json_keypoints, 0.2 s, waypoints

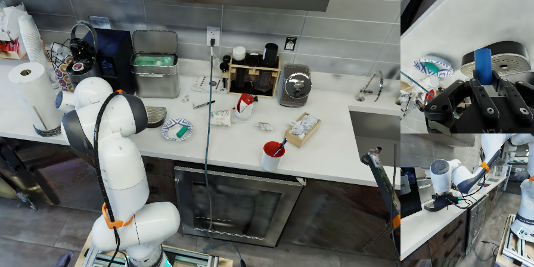R 555 267 107, 52 -47 -71, 59 80 -9, 29. Camera -344 -265 1112, 65 14 -75, 20 -98 0
{"arm": {"points": [492.0, 323.6, 192.6, 540.4, 247.7, 109.6, 569.3, 286.9, 105.0]}}

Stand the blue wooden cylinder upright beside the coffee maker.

{"arm": {"points": [471.9, 369.0, 160.9, 540.6, 294.5, 95.9, 553.5, 309.8, 95.0]}}
